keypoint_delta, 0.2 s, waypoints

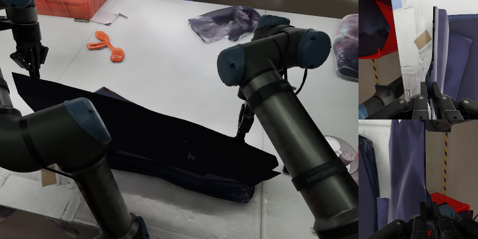R 172 595 403, -17 85 -51, -20 -53 -82, 9. L -479 568 635, -12 93 -35, 30 37 88, 9. Camera 1007, 0 79 62, 100 0 0

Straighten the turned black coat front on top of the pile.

R490478471496494492501503507 L489477467496495487501501504
